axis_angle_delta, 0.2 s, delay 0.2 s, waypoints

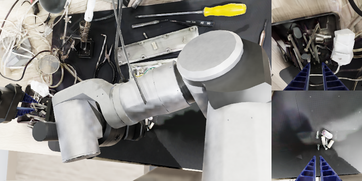R 142 59 43, 0 0 -100, -8 -100 0, 10. L 202 424 61, 0 -1 -100, 92 -40 0, 26. Camera 179 -209 696, 10 38 -92, 3 -92 -38

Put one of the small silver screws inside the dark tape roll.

right position: -0.1 0.0 0.0; rotation: -0.06 -0.68 0.73 0.1
left position: 0.1 0.0 0.2; rotation: 0.75 -0.58 -0.32 0.4; gripper: 2.5
